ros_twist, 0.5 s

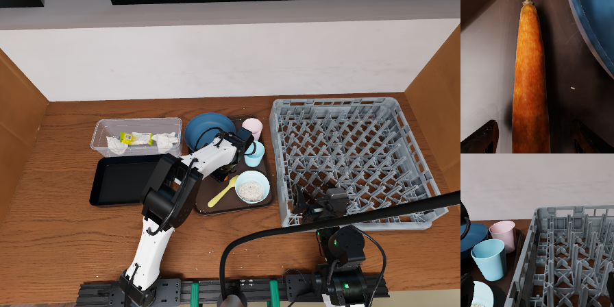R 243 -232 200, 99 9 -8, 9 -99 -7, 91. L 389 46 26, 21 28 -94, 82 -57 1, 50. Camera -13 2 849, 50 -1 -87, -3 -100 -1

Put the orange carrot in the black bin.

right_twist: {linear: {x: 0.000, y: 0.000, z: 0.000}, angular: {x: 0.00, y: 0.00, z: 0.00}}
right_gripper: {position: 0.091}
left_twist: {linear: {x: 0.000, y: 0.000, z: 0.000}, angular: {x: 0.01, y: 0.00, z: 0.00}}
left_gripper: {position: 0.049}
